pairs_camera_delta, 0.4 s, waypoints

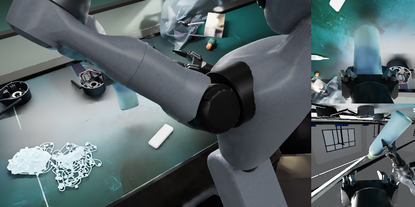R 70 -187 1030, -93 -36 -5, -23 69 -68, 66. L -136 -99 1054, 12 21 97, -96 26 6, 80. Camera 849, 0 -70 -71

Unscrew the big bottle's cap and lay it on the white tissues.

R: position x=-7 y=+3 z=-2 rotation rx=-0.1 ry=-0.2 rz=+0.1 grip=-1 | L: position x=+1 y=-2 z=-1 rotation rx=+2.0 ry=+3.7 rz=+14.0 grip=-40
